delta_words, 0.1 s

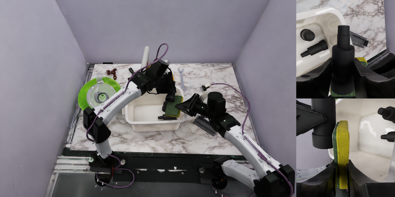R 136 724 405, -69 35 64, 50 86 6, 13. L 99 696 485, 58 68 45, 81 -52 -26, 37. Camera 974, -2 85 53, 100 3 0

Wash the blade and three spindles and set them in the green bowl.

R right 43 down 5 away 4 tipaway 1 ccw 1 tipright 2 close 13 L right 2 down 3 near 1 tipnear 1 close 37
